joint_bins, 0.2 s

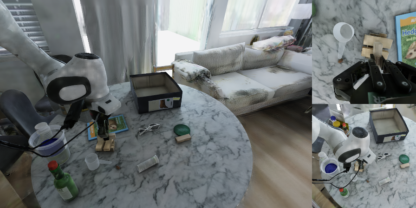R joints 8 10 -17 -142 9 152 28, 465 -81 81, -1 2 -100, 72 70 1, 16. Camera 200 -513 570, 68 46 -57, 56 -83 1

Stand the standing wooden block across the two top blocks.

129 134 131 129 135 133 133 0
